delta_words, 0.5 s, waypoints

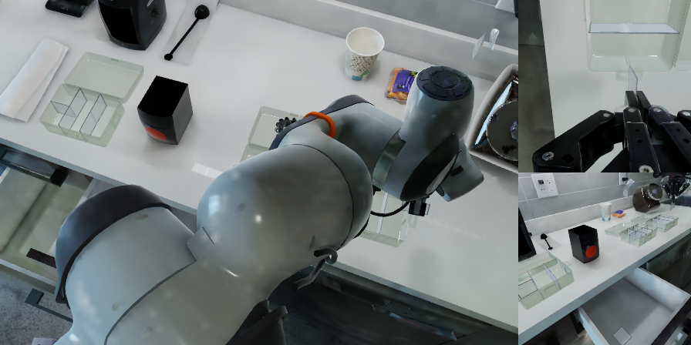R 300 824 355, 18 98 -7, 30 1 95, 1. Camera 962, 0 89 45, 100 0 0

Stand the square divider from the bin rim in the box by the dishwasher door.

R left 6 down 18 away 9 tipaway 1 tipleft 1 close 1
